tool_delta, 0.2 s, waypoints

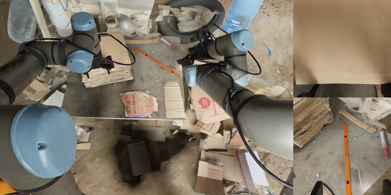R 179 763 658, -51 74 43, 64 0 77, 87. L -209 791 570, -1 100 5, 97 0 24, 87. Camera 923, 1 87 50, 100 -1 0

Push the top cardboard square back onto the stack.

R500500500500500500501 L507502501500500500501
